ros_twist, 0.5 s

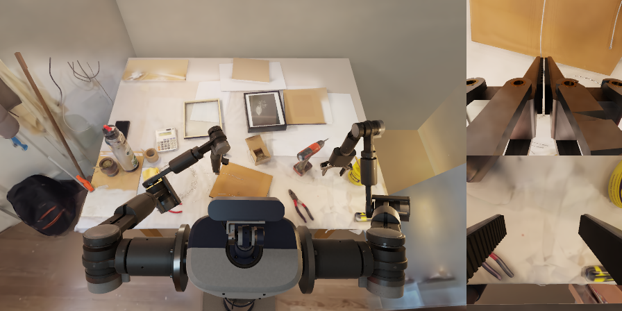R 456 -426 106, -3 0 -100, -1 -100 0, 75. L 486 115 67, 0 3 -100, -100 9 0, 1. Camera -165 15 1293, 52 2 -85, 1 -100 -1

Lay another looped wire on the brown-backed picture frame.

right_twist: {linear: {x: 0.000, y: 0.000, z: 0.000}, angular: {x: 0.00, y: 0.00, z: 0.00}}
right_gripper: {position: 0.075}
left_twist: {linear: {x: -0.119, y: -0.128, z: -0.011}, angular: {x: -0.04, y: 0.01, z: -0.26}}
left_gripper: {position: 0.000}
